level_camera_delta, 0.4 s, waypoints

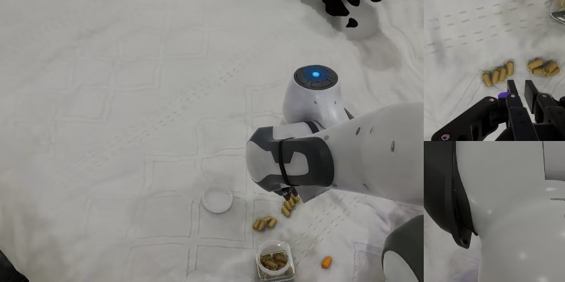R 164 914 576, 1 100 1, -86 1 -50, 15. Camera 1011, 0 79 61, 100 0 0

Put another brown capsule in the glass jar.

R499506503499500500501
